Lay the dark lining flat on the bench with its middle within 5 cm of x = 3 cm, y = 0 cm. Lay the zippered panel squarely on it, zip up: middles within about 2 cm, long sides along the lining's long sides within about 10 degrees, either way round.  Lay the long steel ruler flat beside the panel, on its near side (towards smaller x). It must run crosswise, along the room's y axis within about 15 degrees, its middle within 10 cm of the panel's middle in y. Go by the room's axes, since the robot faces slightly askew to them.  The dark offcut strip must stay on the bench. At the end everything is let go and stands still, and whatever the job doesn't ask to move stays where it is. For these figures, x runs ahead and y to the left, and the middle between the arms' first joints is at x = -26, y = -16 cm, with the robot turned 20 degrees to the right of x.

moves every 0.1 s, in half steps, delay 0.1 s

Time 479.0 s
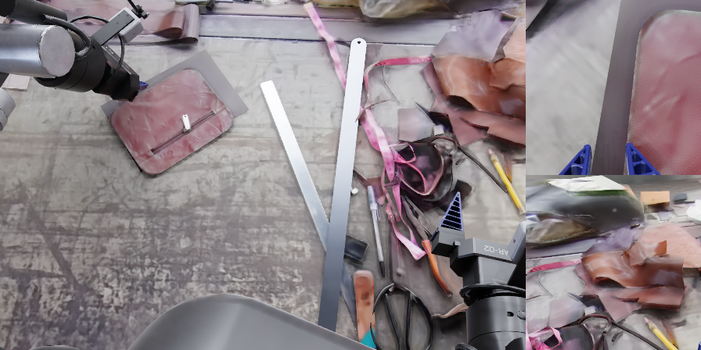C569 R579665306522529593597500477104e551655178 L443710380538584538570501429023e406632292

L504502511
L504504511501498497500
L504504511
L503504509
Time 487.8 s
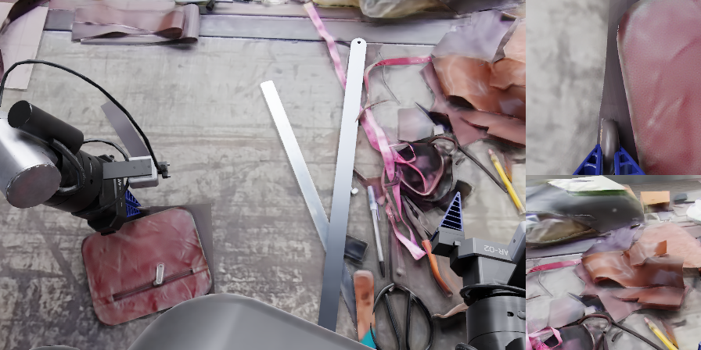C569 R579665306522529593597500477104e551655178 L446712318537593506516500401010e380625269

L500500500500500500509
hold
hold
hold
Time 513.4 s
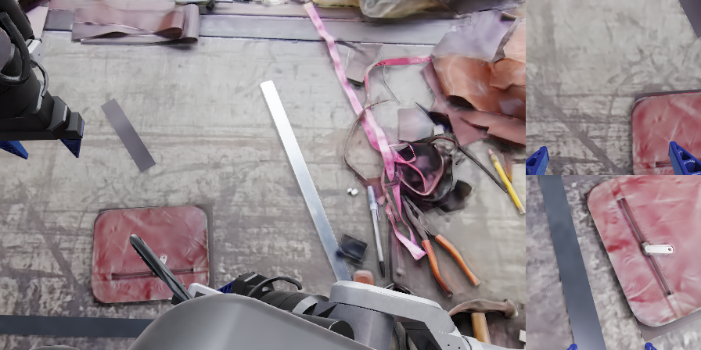C569 R478688272436575520530500595042e582631237 L420679329500600496600500502075e380597285

done
